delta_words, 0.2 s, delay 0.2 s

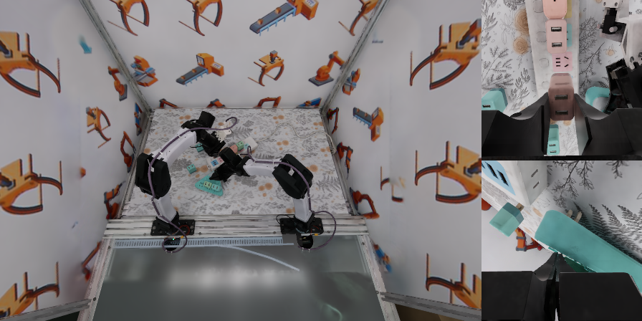R -139 891 394, -64 76 14, 53 56 -64, 0. L -123 827 505, 42 89 20, 51 -5 -86, 27. Camera 943, 1 87 48, 100 -1 0

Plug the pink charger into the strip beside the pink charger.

R right 7 down 6 near 2 cw 1 tipright 2 L right 7 down 29 away 11 tipaway 2 ccw 1 tipleft 2 close 27
